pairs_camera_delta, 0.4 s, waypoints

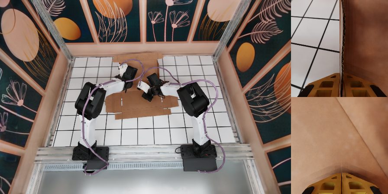R -12 -11 1094, -53 20 82, 40 -80 45, 0. L -160 -134 1079, -32 -32 89, 95 -15 29, 2. Camera 965, 0 -49 -87

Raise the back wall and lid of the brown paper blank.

R: position x=+3 y=+4 z=+3 rotation rx=-0.7 ry=+1.3 rz=+0.2 | L: position x=+11 y=+22 z=-51 rotation rx=+23.3 ry=+1.6 rz=+4.3 grip=-2
